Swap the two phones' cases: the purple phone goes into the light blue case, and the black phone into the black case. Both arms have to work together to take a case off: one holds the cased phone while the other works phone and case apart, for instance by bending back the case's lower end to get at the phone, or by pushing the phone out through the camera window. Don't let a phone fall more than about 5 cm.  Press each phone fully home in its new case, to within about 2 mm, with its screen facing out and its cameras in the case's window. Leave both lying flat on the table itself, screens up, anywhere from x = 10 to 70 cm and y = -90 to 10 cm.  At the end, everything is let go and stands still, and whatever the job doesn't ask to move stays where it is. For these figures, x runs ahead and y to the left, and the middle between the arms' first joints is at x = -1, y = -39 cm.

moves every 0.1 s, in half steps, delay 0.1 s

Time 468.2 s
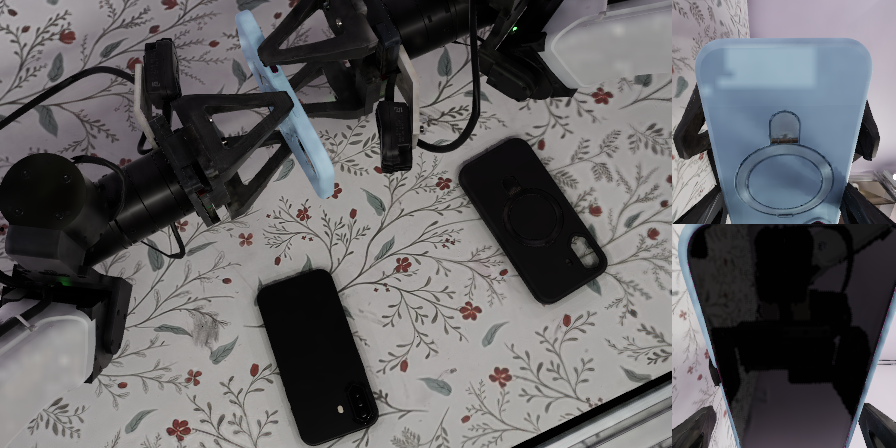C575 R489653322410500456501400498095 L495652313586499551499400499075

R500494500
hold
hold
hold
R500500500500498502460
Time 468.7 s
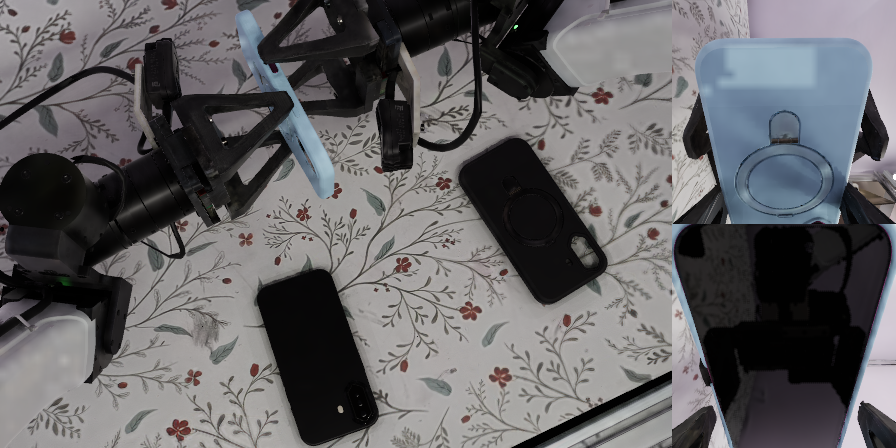C575 R489652322410500456502400497095 L495652313586499551499400499075

R500498500500498502460
R500500500500498502460
R500498500502498502460
R500498500502498502460
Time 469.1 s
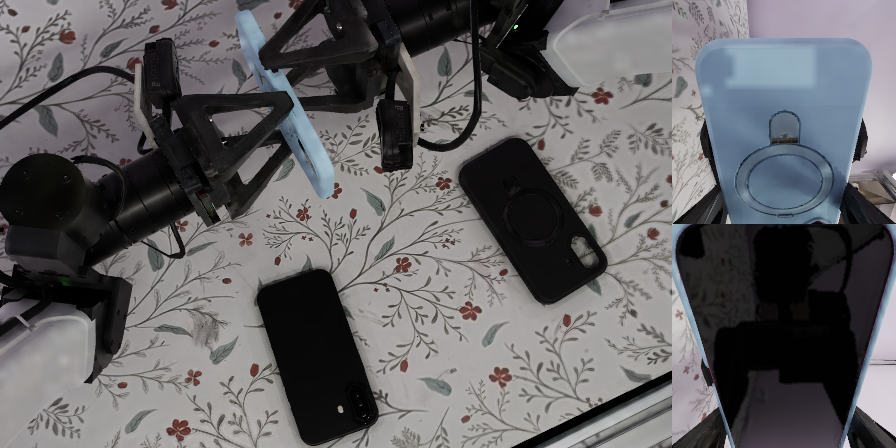C575 R489653322410500456501400497075 L495652313586499551499400498075

R500498500502498502460
hold
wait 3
L500500500500500500520
L500500500500500500520
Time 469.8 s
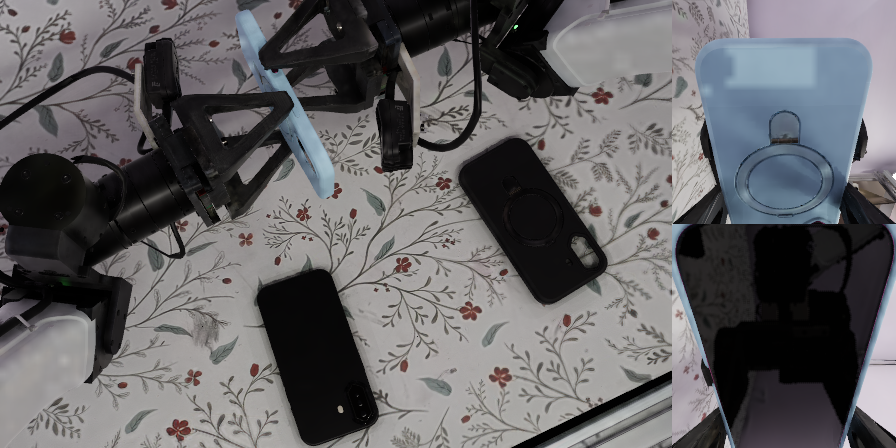C575 R489653322410500456501400497075 L495652313586499551499400498075

L500500500500500500519
hold
R498498504
R498500504
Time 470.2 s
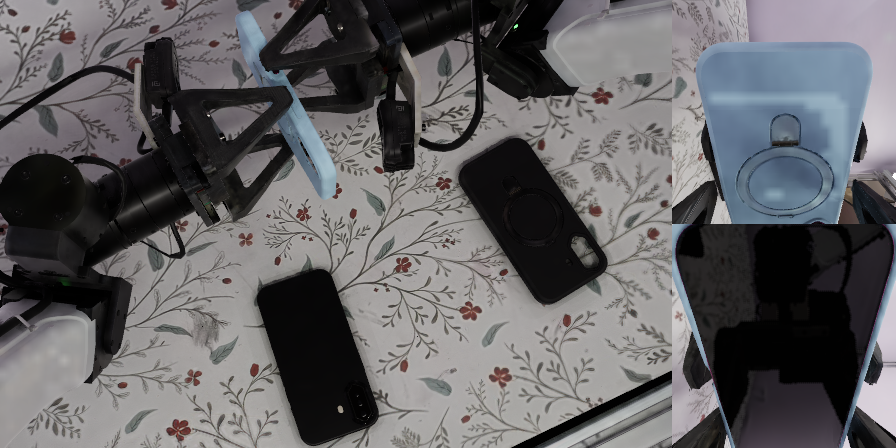C575 R489652322410499456502400497075 L495652313586499551499400498094

R498502504
R502506504 L488500490502504502500
R506508502498500496490 L479498479504506502500
R519524521491512484490 L453500468516506511500
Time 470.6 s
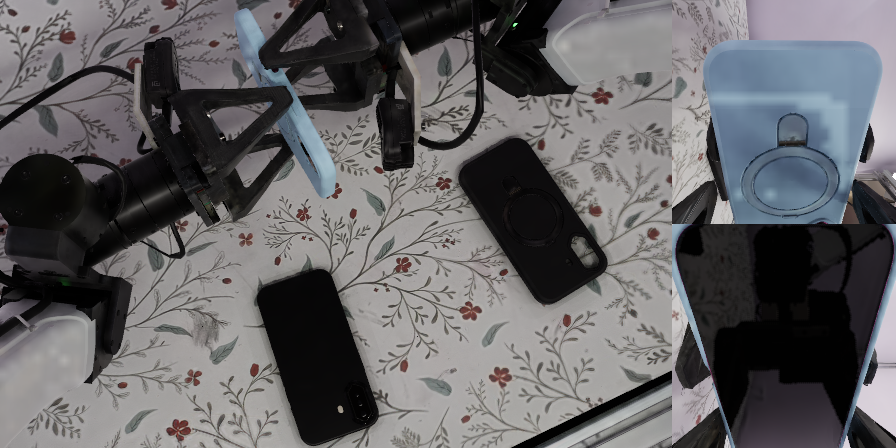C575 R489652322411499455503400496075 L494653313586499551499400499094

R531540537483522471490 L434500459529504517500
R558558550470542449490 L433492469559504532500
R582560563463558431490 L443488482582504545500
R604544560461568422490 L464488495602506558500
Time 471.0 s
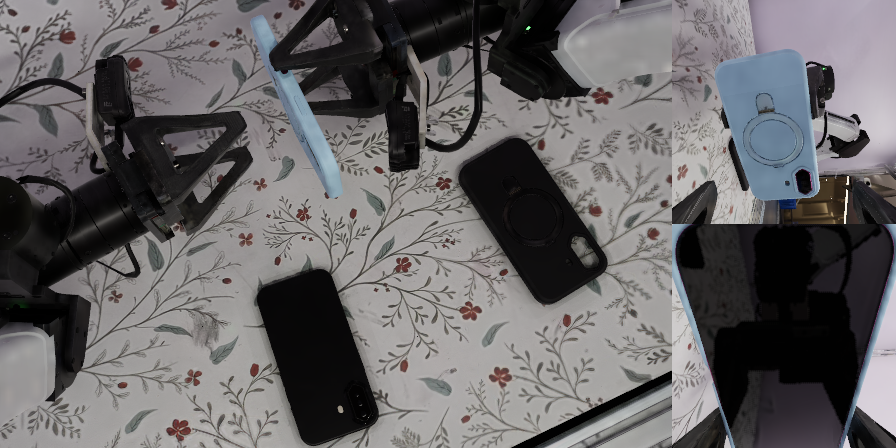C575 R495661326407513467484402508075 L483654310585500552510402483094

R610530550463570421490 L474490499612508564500
R621538535461570418490 L478490505618508567500
R627558525455570414490 L473490513620508567500
R635572519451572412490 L471492519622508567500
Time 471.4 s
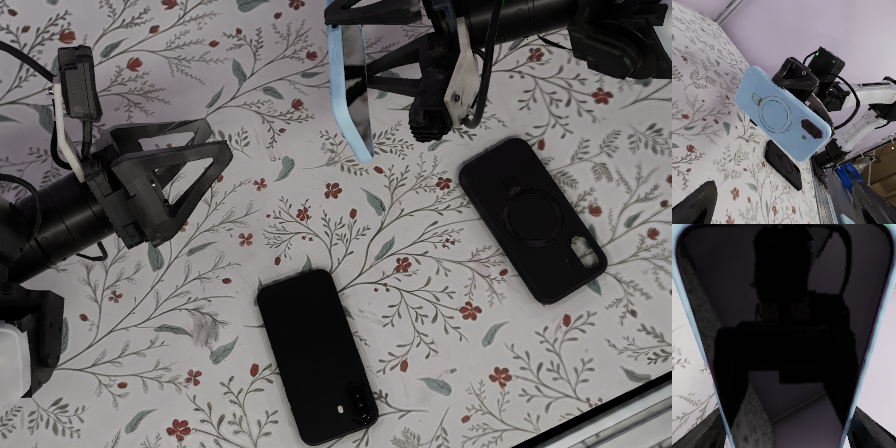C575 R508660334409540494460413530075 L479653310586498550536431437094

R641574517449574412490 L469502519619506569500
R646566514451574414490 L469514517616506567500
R644550512453574416490 L471524517612506566500
R638528513457574418490 L469528517610506566500
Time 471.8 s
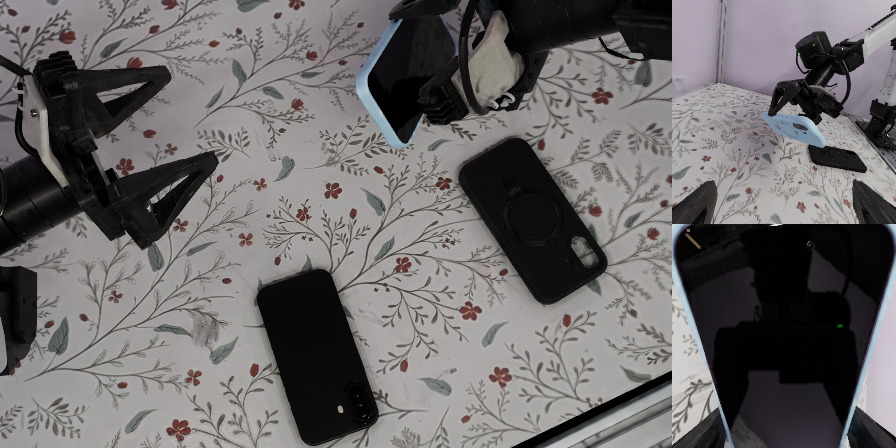C575 R525669337433573509445442561075 L474651313587497548548491413094

R634510515459574420490 L469526517612506564500
R636506511461576420490 L467524515612506564500
R640514505457576418490 L467524515612506562500
R638532503455574416490 L465526513610506562500
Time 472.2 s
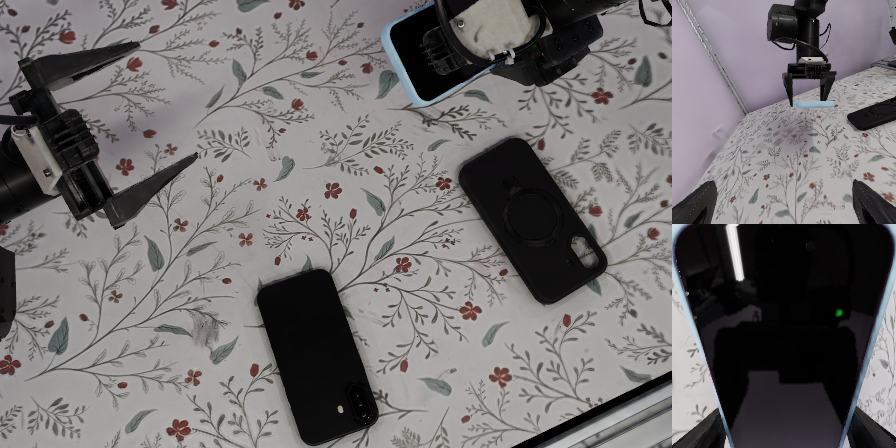C575 R537664343462591517456466583075 L469652317588498547541553426094

R636544501451572416490 L465524513610506562500
R606548514461562432490 L465526513608506560500
R575542529472552449490 L465526513608506558500
R549552522481534465490 L468526511590506550500
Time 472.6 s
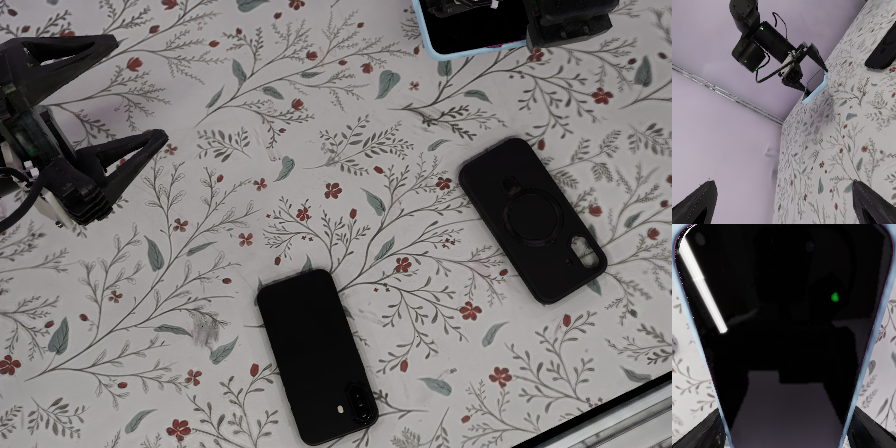C575 R546669351492599510477488597075 L463651320589498545518593469094

R536564513487522475490 L470526509572504541500
R538570489487512479490 L478524507545504528500
R539570477487508481490 L484522507525504517500
R537562475487506483490 L490526506508504508500
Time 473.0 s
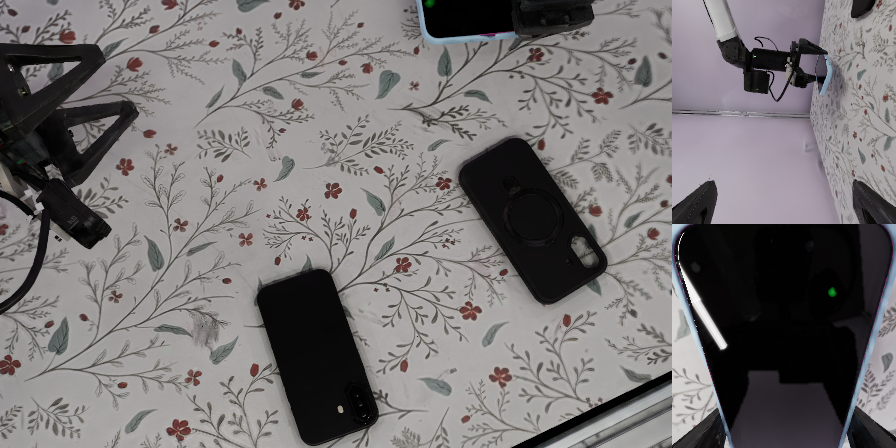C575 R547676354497600508484492598075 L459651321589499545500600502094

R539560473487506483490 L494528504
R539552473487504483490 L494528502492504500500
R539546471487504483490 L494526502488504498500
R539536473487504483490 L494526502488504498500
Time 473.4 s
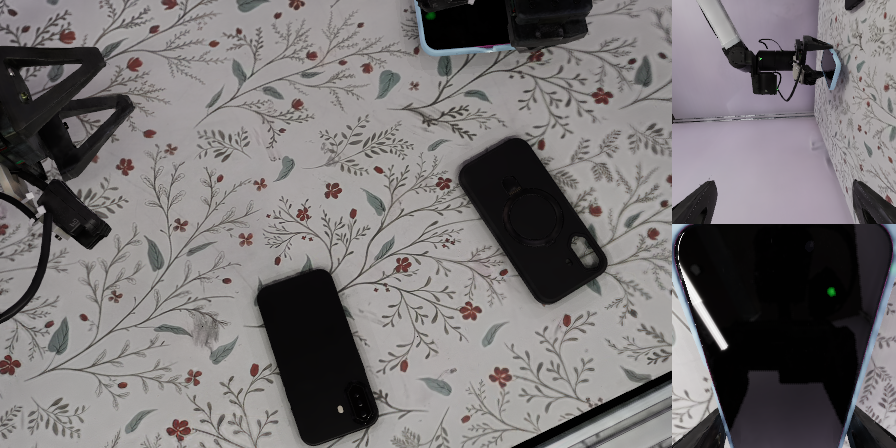C575 R547681353499600507485493599075 L459651321590499544498600506094

R537532475487504483490 L494522502488502498500
R539530473487504483521 L496514500492502498500
R539526473487504483521
R545520468485504481520
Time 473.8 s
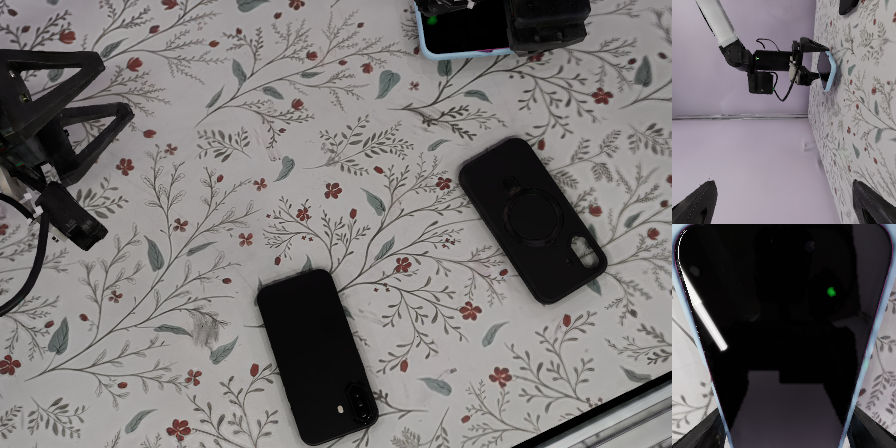C575 R547682353499600507485493599094 L458655321590500543499600501094

R552516460483504479500
R550496460483510479500
R550478460483518479500
R530454457488540488500
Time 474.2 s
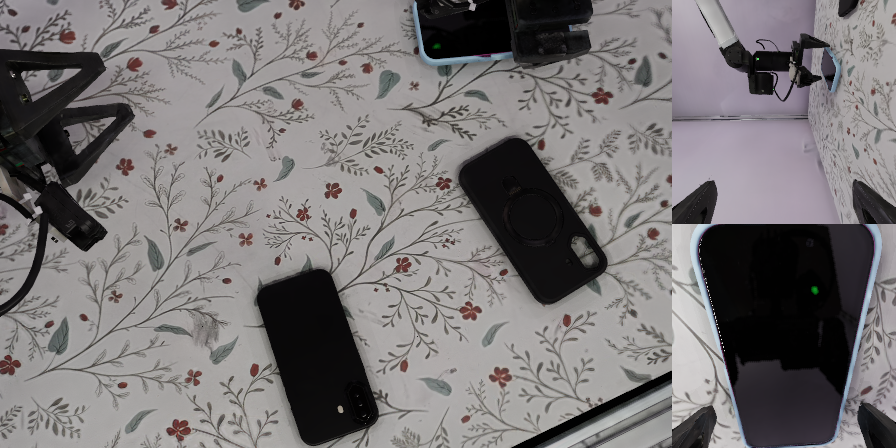C575 R549682351502600504487497599094 L458655321590500543499600501094

R508432458496560498500
R489428432500580502500
R480426403502590506500
R477432371500596506500
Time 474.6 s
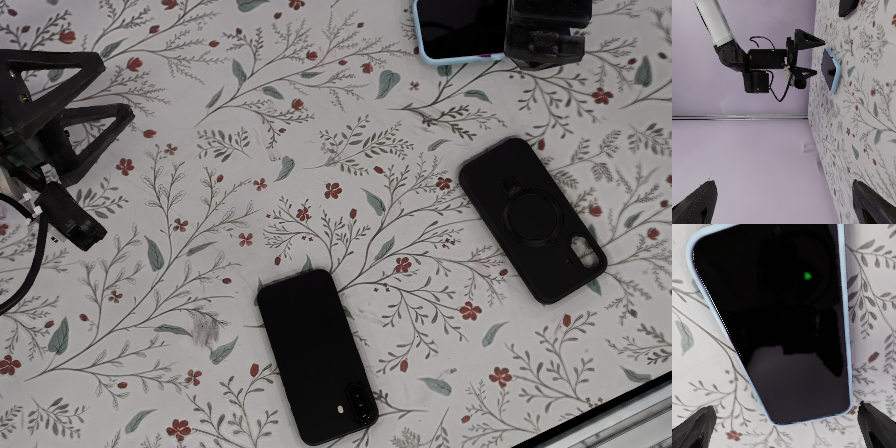C575 R547675348501600505519495598094 L459655321590500543499600501094

R488450351494600504500
R502468352490604504500
R511478358488606502500
R517482365490598504500
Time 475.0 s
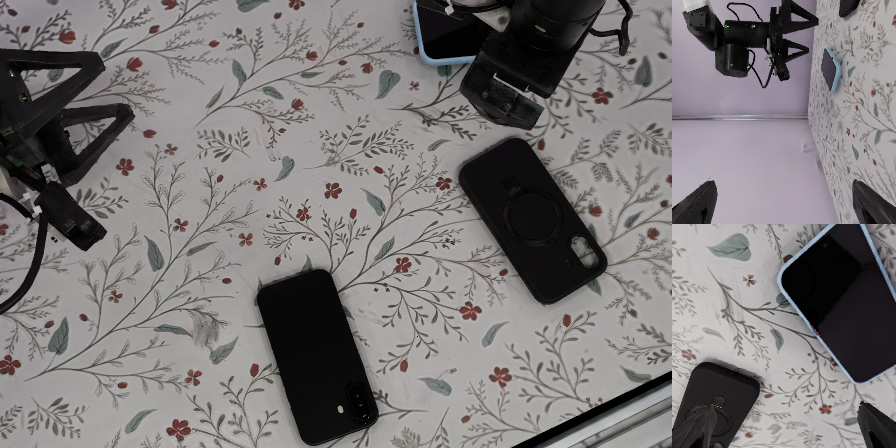C575 R543669326499600504558497581094 L459654321590500543500600501094

R513480374492590508500
R510496394494566510500
R507510416496546510500
R516538445496528502500
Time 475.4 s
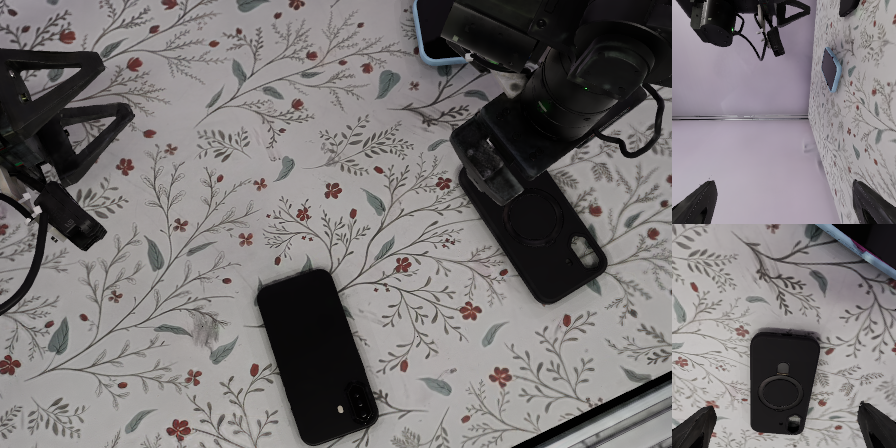C575 R542667310494600503581503558094 L459654321590500543499600501094

R528556461494516494500
R533550473494508490500
R533538477494504488500
R527524481494502490500
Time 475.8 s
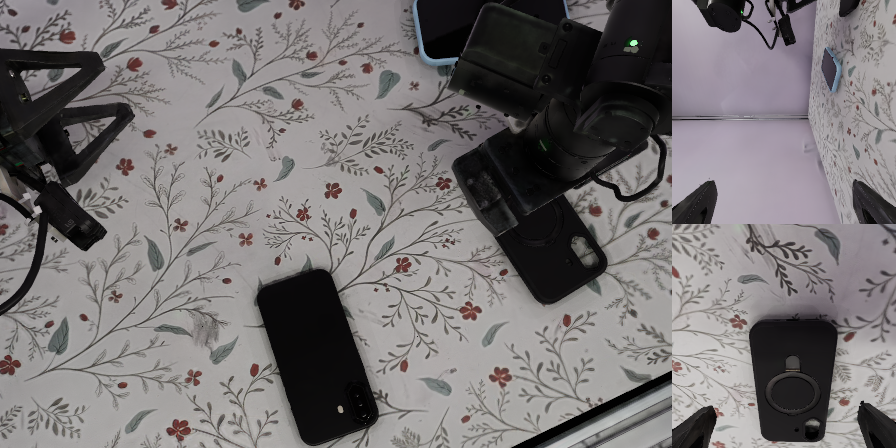C575 R544673306494600503585503553094 L459654321590500543499600501094

R525518483494500490500
R527516481494500490500
R529516481494500488500
R529516481494500488500
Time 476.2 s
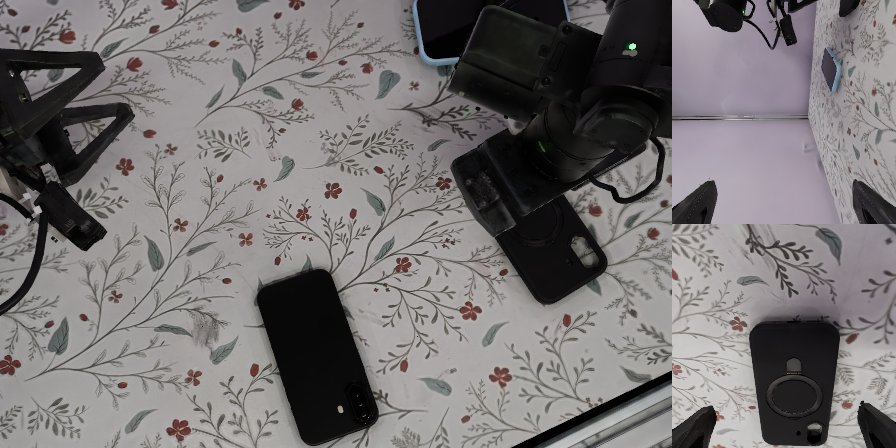C575 R544673307494600503585504552094 L459654321590500543499600501094

R529516481494500488500
R527514483494500488500
R519508487496498492500
R512504492498500494500
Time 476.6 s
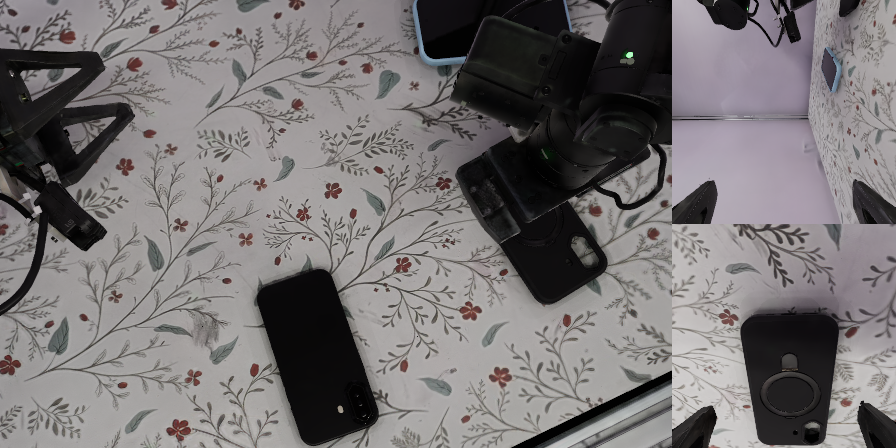C575 R546675305496600501585502552094 L459654321590500543499600501094

R510502494
R506500496
hold
hold
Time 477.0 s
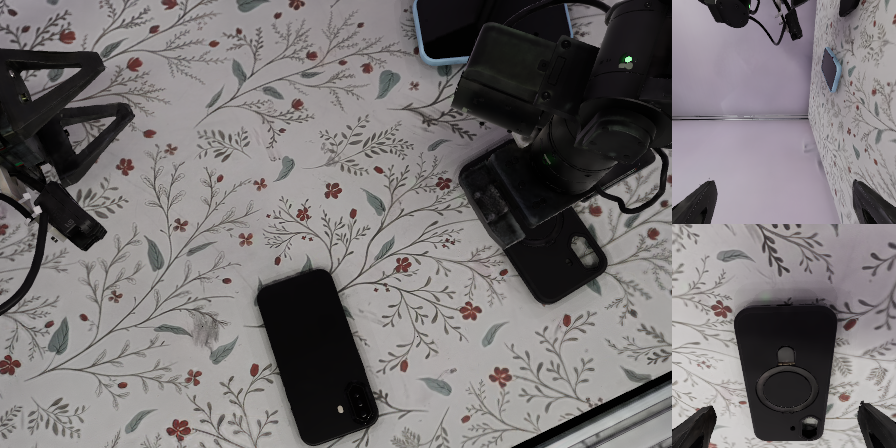C575 R547675304498600501585501552094 L458654321590500543499600501094

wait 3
R494508504502498504500
R490516504502498506500
R492532500502496506500
R494542498502496504500
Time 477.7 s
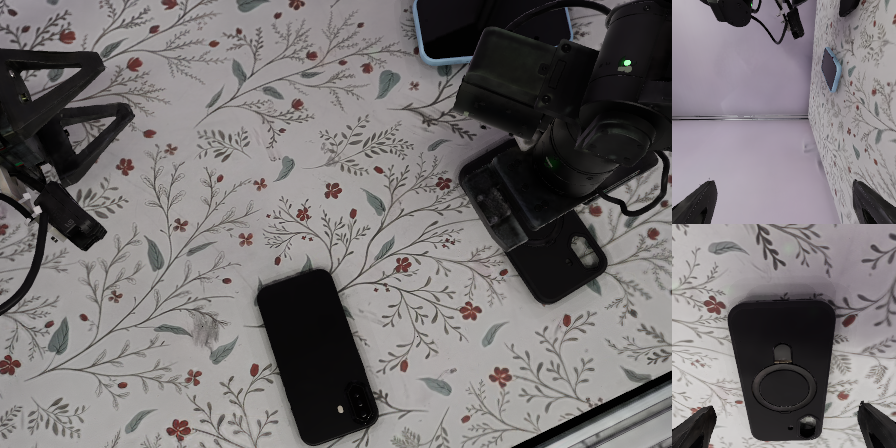C575 R548677304499600500585500552094 L458654321590500543499600501094

R492544498502496504500
R490542500
R490536504
R492532504502498502500
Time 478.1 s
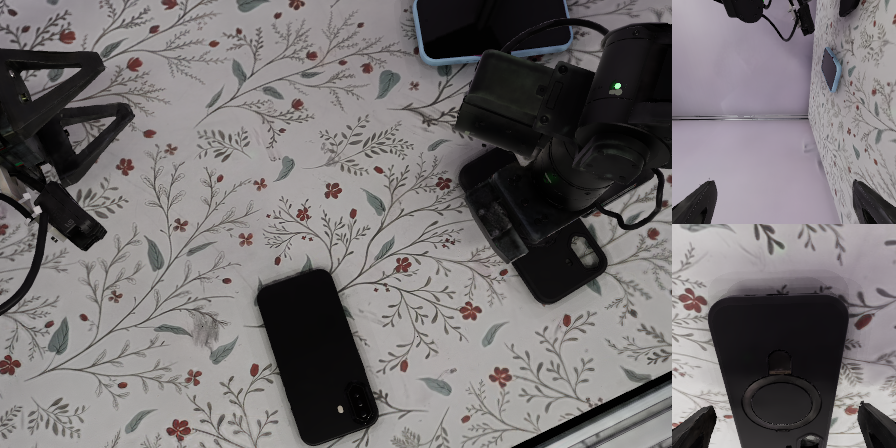C575 R549683302500600500585500553094 L458654321590500543499600501094

R492522504
R492516506
R494512504
R494510504
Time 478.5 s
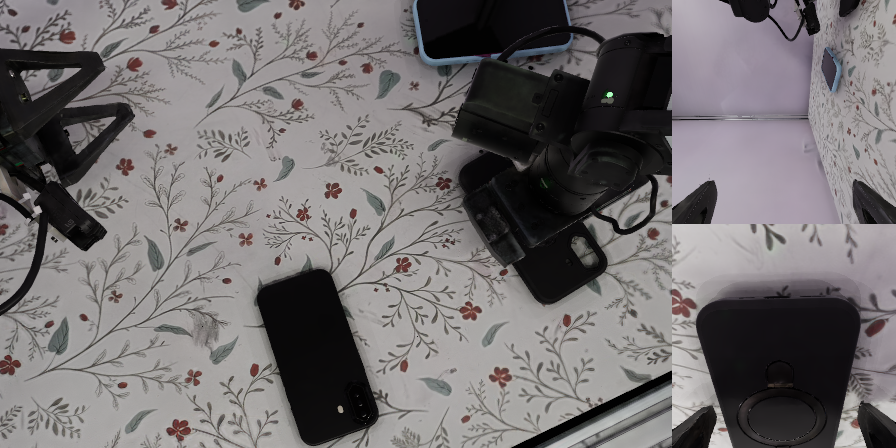C575 R549684302500600500585500553094 L458654321590500543499600501094

R494510504
R494510504
R496508504
R498506504
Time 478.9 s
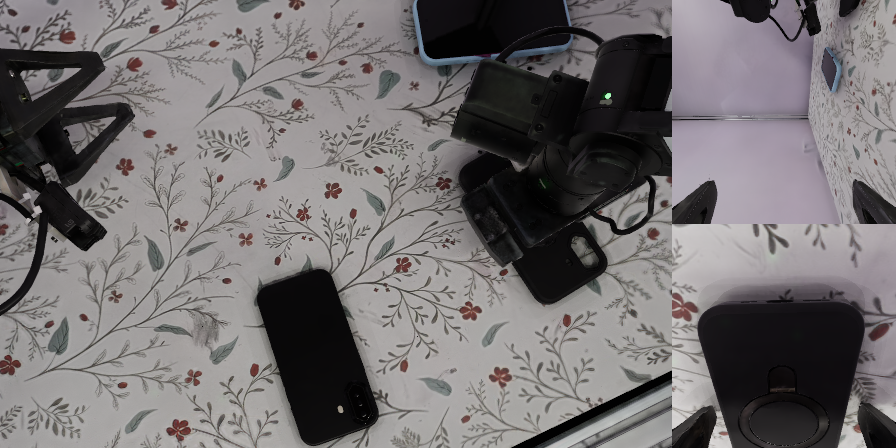C575 R548685303499600500585501553094 L458654321590500543499600501094

hold
hold
hold
hold
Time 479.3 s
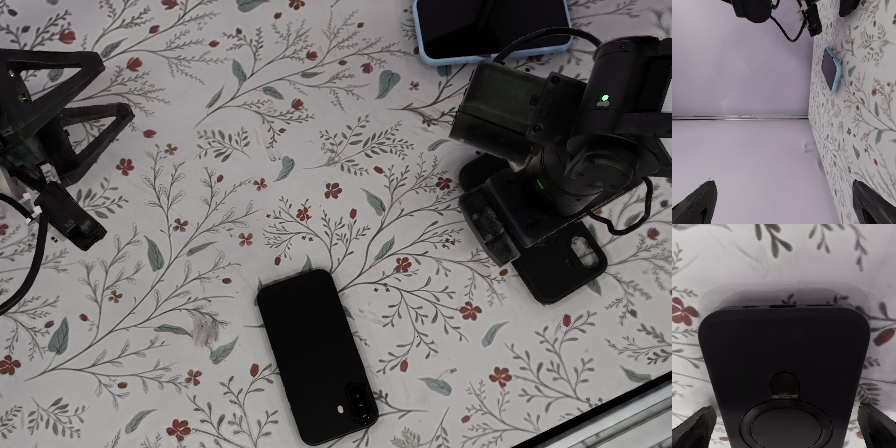C575 R548685303498600501585501553094 L458654321590500543499600501094

hold
R502500500500500498460
R502500500500500498460
R500500500500500500460
R500500502500500500460
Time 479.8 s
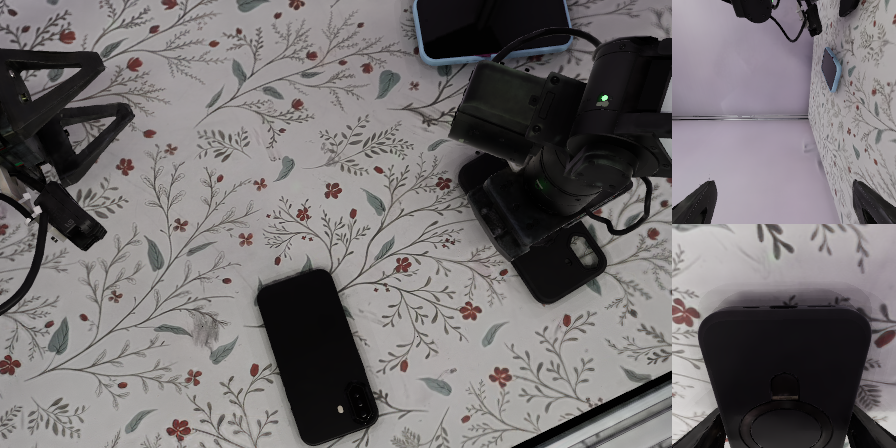C575 R548685303498600501585501553075 L458654321590500543499600501094

R500500500500500500460
R502500500500500498460
R504488492498502494490
R505478484496506492490
R477456471496510492490
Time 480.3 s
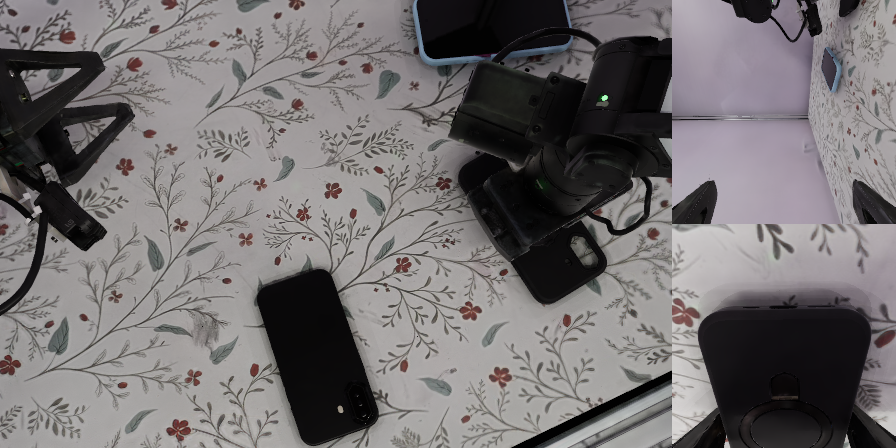C575 R548685303499600501585500553075 L458654321590500543499600501094

R450436458496514494490
R406432442500518500490
R385440431500524500490
R383460413498528498490
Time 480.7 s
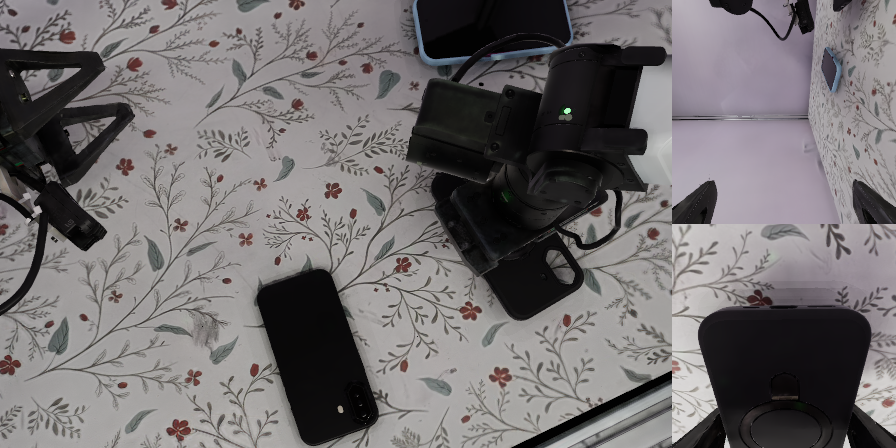C575 R535677295499600501586500551075 L458654321590500543499600501094

R386474401498532496490
R398486388498532496490
R403488380498530498490
R418496393498524500490
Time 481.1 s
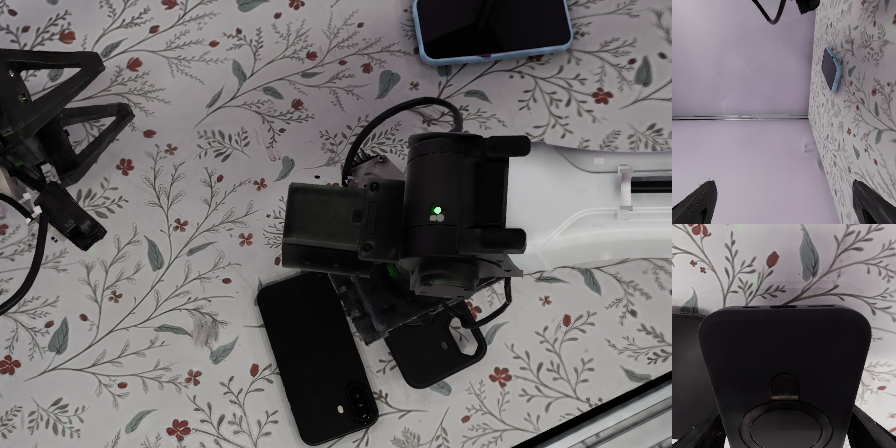C575 R516677281499600501589500545075 L458654321590500543499600501094

R429502411498518500490
R452508452498516500490
R465512485500512500490
R482506503500510498490
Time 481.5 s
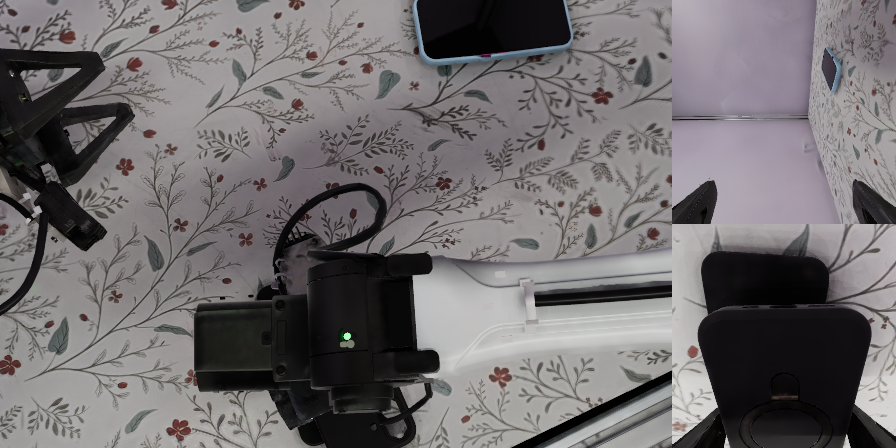C575 R503681267498600501591501541075 L458654321590500543499600501094

R486498509500508500490
R488490512500508502490
R490486510500508502490
R492484510500508504490
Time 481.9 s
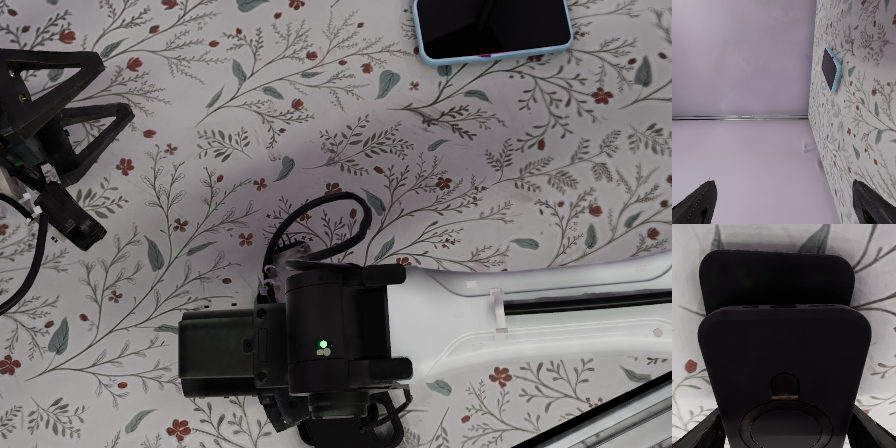C575 R502683267499600501591500541075 L458654321590500543499600501094

R492484510500508504490
R496486510498508502490
R496486510498508502490
R496484510498508502490
R496484510498508502490
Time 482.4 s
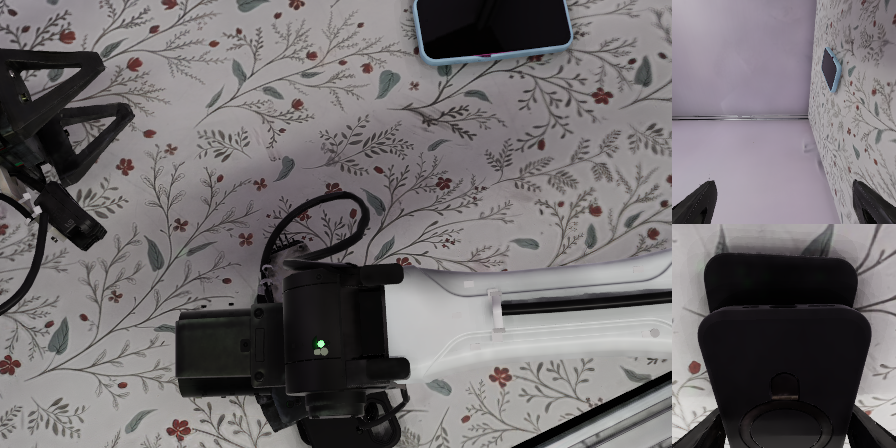C575 R502683267499600501591500541075 L458654321590500543499600501094

R496486508498506502490
R498490504
R500496498
R500498496
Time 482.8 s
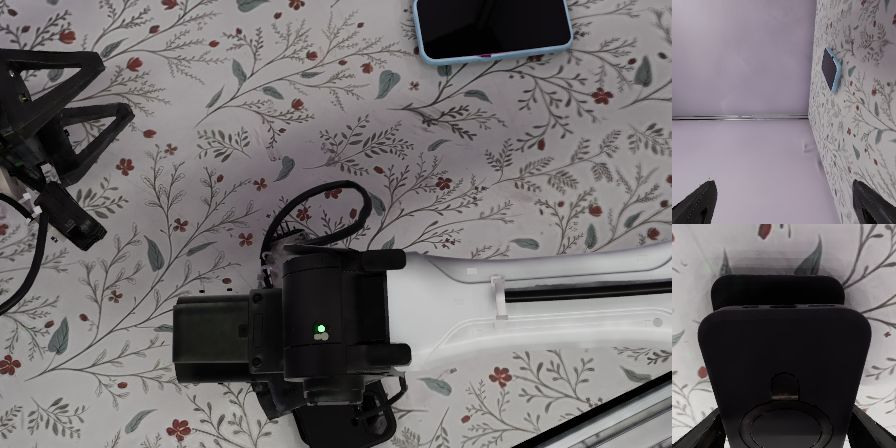C575 R501681269498600501593501538075 L458654321590500543499600501094

R500500494
R498500494
R500502496
R500502496
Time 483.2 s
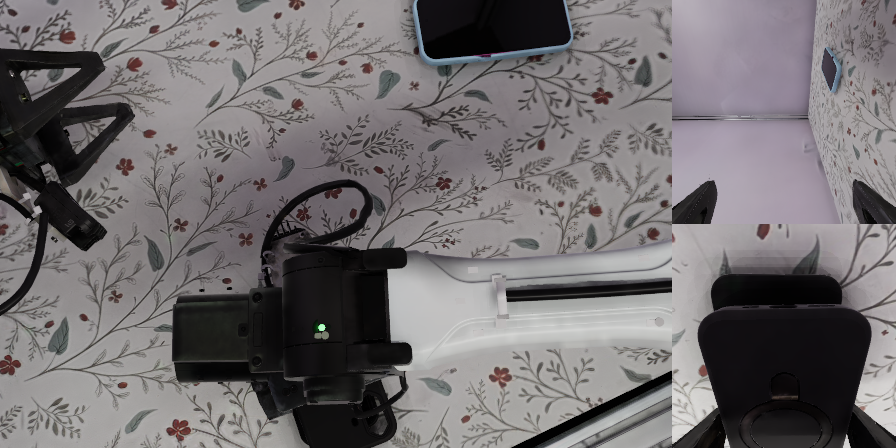C575 R501681268498600501593501538075 L458654321590500543499600501094

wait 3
R498504502500500500490
R496504506500502502490
R492508510500504502490
R487510514500506502490
R485512517500506502490
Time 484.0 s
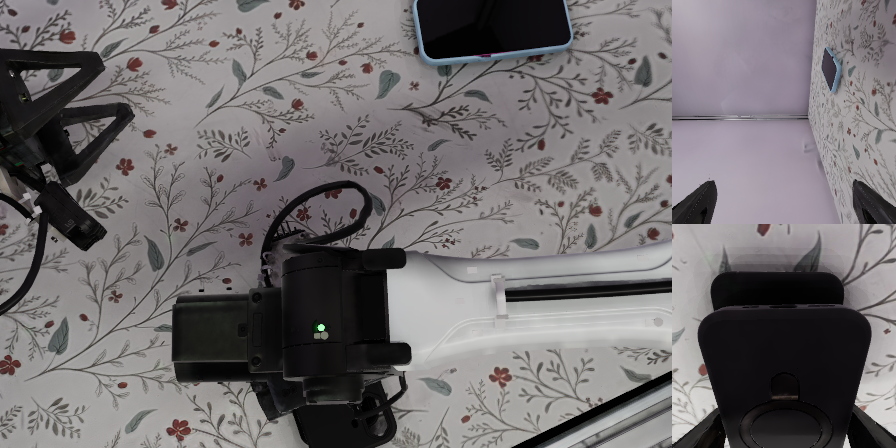C575 R501681268499600500593501537075 L458654321590500543499600501094

R483510519500506502490
R485502517
R490498512
R494496508
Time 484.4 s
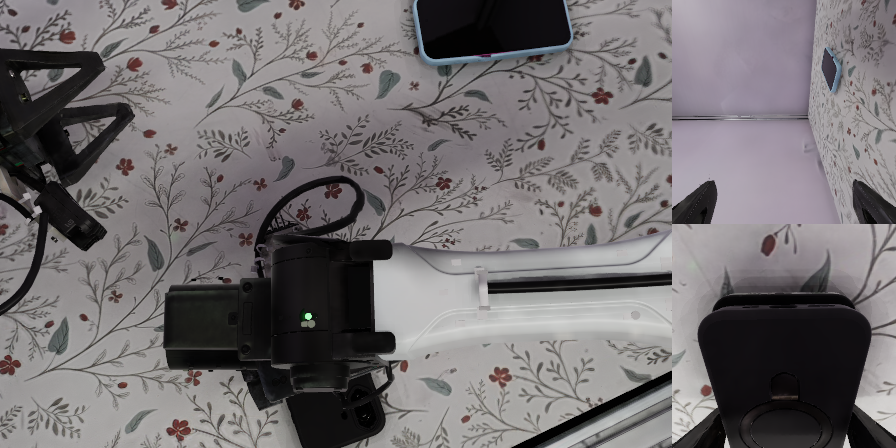C575 R499683270498600500593502535075 L458654321590500543499600501094

R498498508
R498498508
R500498508
R502498506
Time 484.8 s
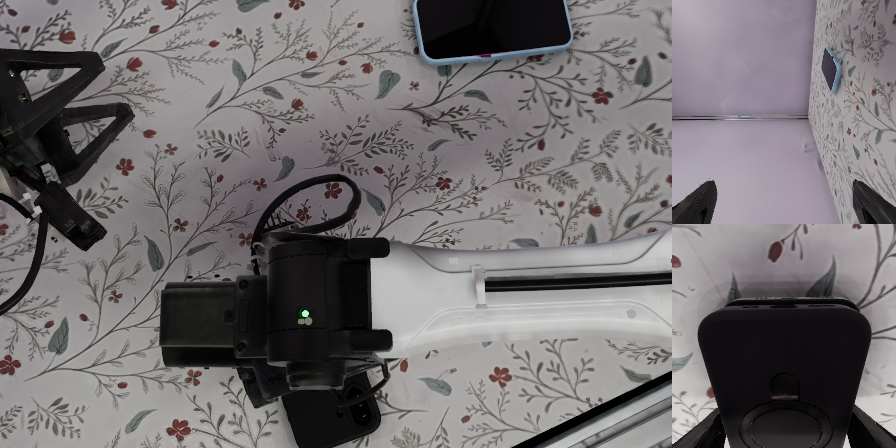C575 R498683270498600500594502535075 L458654321590500543499600501094

R500496506
R500496506
R500496506
R500498504
hold
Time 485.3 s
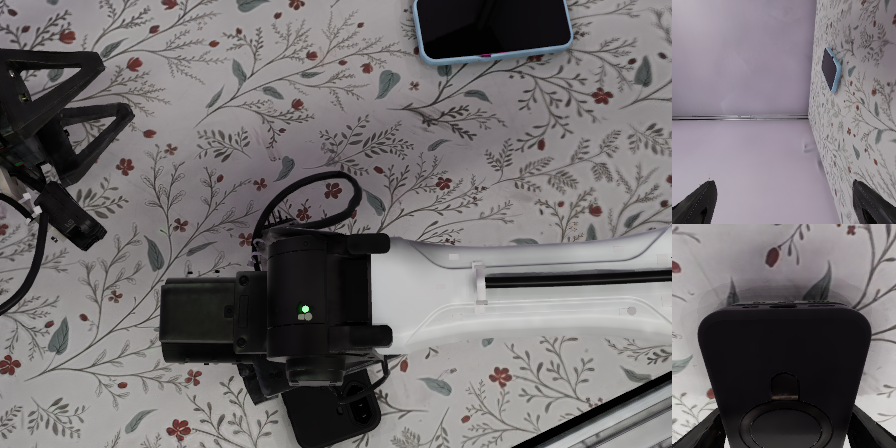C575 R498683271498600500594502535075 L458654321590500543499600501094

hold
hold
hold
R500500500502500502521
R500500498502500502521
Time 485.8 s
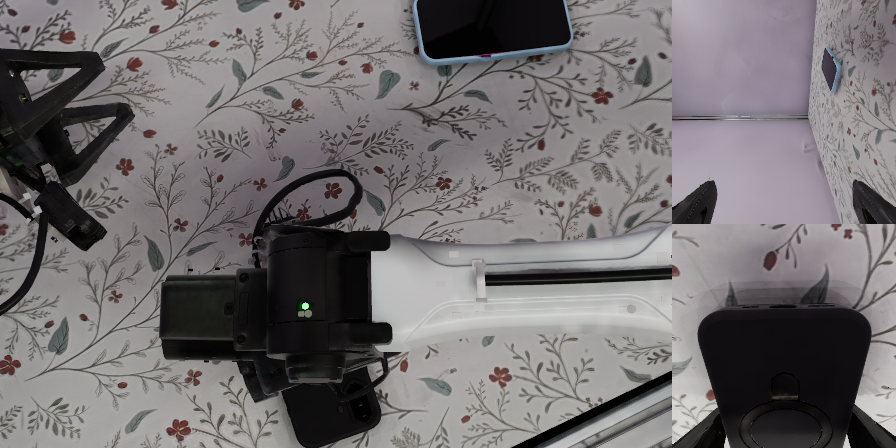C575 R498683271498600500594502535075 L458654321590500543499600501094

R500500500502500502520
hold
R498496500
R496492500
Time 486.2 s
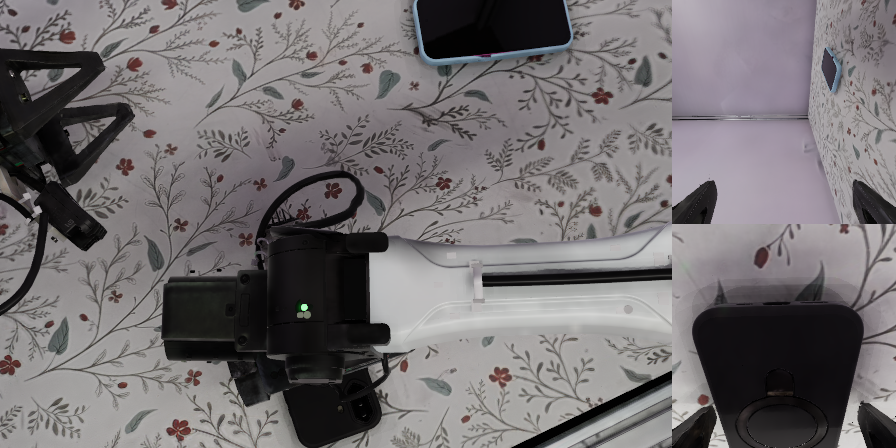C575 R499684271499600500594500534094 L458654321590500543499600501094

R496490500
R502484502504500502500
R506478500506502500500
R504462494508500502500
